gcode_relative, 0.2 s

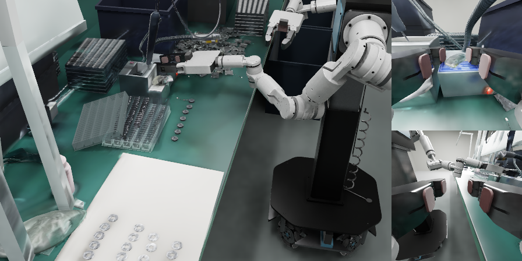R 319 -301 132, 18 97 -14, 98 -18 0, 69. L 834 -44 112, 97 -14 -19, -15 -99 -3, 60. Base. Camera 286 1895 1165, 15 -80 -58, -98 -19 0

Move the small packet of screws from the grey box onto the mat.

T1 G91 G1 X0.0 Y0.0 Z0.0 A0.0 B0.0 C0.0 S69.2
T2 G91 G1 X0.3 Y-3.4 Z0.0 A-0.1 B0.0 C-0.3 S48.7
